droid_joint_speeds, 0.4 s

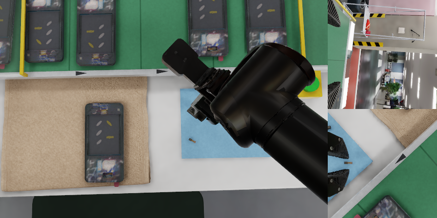R joints -82 -53 97 -96 -74 62 5, 452 -265 34, 13 13 -98, 73 -68 0, 21. L joints 21 19 8 -112 25 -2 5, 497 362 165, 100 9 -4, 9 -99 8, 95. Camera 341 -201 840, 12 2 -99, -2 -100 -3

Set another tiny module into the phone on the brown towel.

[0.04, 0.03, 0.01, 0.04, 0.02, -0.05, -0.01, 0.85, 0.00, 0.00, 0.00, 0.00, 0.00, 0.00, 0.00, 0.00]
